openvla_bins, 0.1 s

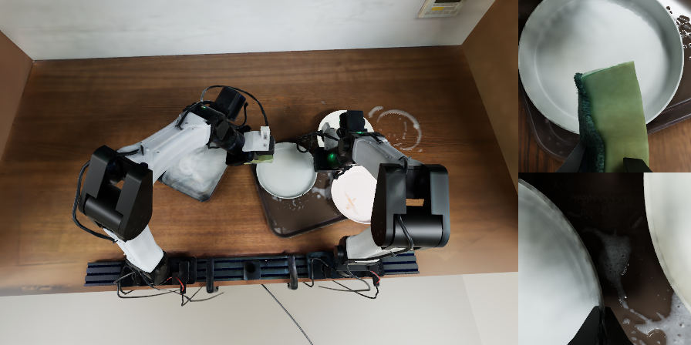R 176 -24 880, -33 16 93, 94 -2 34, 3. L -8 -40 810, 55 35 76, -6 92 -38, 18. Camera 843, -1 -36 -93

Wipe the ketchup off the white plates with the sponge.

128 128 128 128 128 128 0 126 127 128 128 128 127 31
